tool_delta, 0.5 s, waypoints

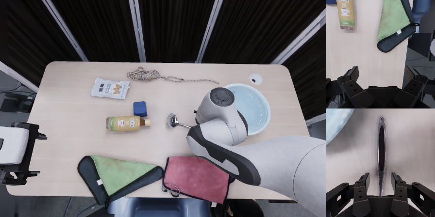R 173 749 205, 1 100 0, -28 0 -96, 40. L -344 475 49, -1 100 2, 4 2 -100, 85. Camera 793, 0 93 37, 100 -1 0

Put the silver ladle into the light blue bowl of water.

R501501527500500500501
